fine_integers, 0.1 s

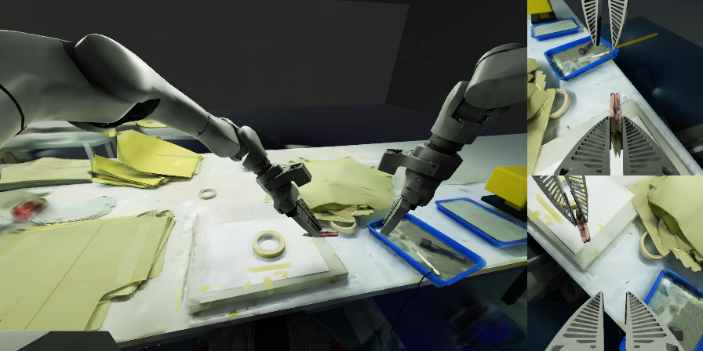R 215 -321 162, 11 16 -98, 82 -58 0, 37. L 246 -138 119, -20 -64 -74, -96 30 0, 18. Base. Camera -243 23 553, 89 -1 -46, -1 -100 0
21454,-32101,16219,-26960,-13978,-2683,3681,24586,-13816,11934,14753,-20039,5718,1782,0,0,0

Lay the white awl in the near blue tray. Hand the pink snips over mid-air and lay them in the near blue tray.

22140,-29320,17652,-26153,-15138,-3049,3906,24613,-13810,11920,14763,-20048,5739,0,-2,-17,2
